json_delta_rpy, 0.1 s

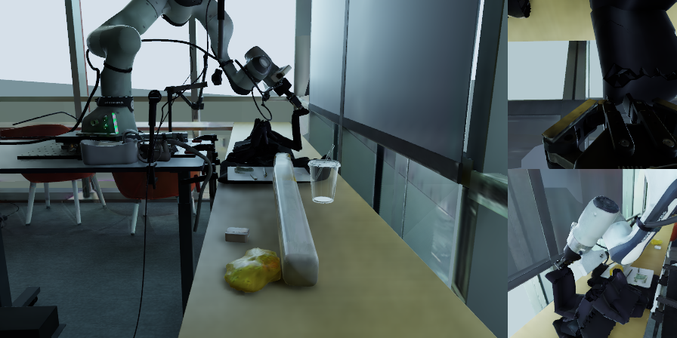R 726 268 222, 67 1 -74, -2 100 0, 19. Camera 512 -1566 365, 0 98 -22, 100 0 0

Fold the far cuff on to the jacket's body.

{"arm": {"position": {"x": -0.4, "y": 0.0, "z": -0.3}, "grip": 0.00}}
